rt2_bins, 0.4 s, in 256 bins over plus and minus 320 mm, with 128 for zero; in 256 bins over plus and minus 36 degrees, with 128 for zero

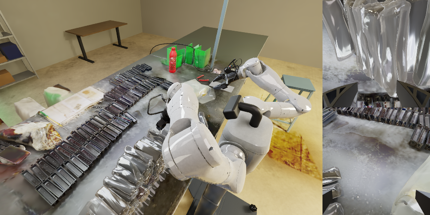R 254 -422 231, 76 28 -59, 36 -93 1, 89. L 353 95 204, 37 0 -93, 4 100 2, 53. Camera 30 562 819, 44 -62 -65, -82 -57 0

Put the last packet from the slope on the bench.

0 128 128 128 128 128 128 1 121 134 129 125 134 139 103
